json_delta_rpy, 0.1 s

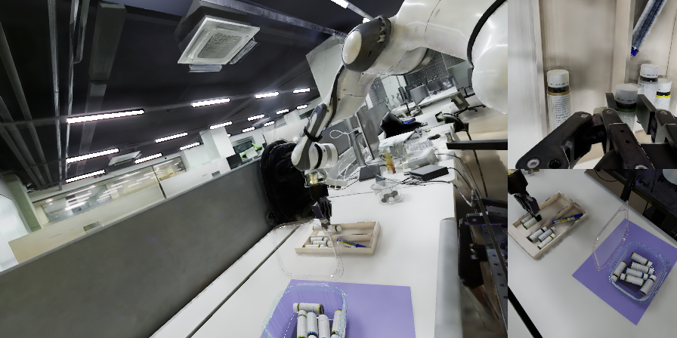R 590 -242 59, -4 37 -93, -7 93 37, 23. Camera 138 466 434, 71 -70 -6, -67 -64 -38

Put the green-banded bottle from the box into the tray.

{"arm": {"position": {"x": 0.2, "y": 0.0, "z": -3.1}, "grip": 0.00}}
